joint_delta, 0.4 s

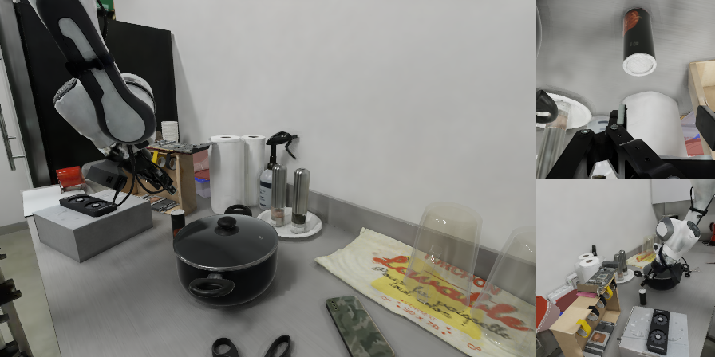R joints -17 30 23 -123 -153 170 142, 575 117 169, 59 12 -80, -18 98 1, 62. Camera 270 -605 441, 68 67 -30, 71 -70 3

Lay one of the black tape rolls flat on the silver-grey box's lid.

R438481652508468476464477
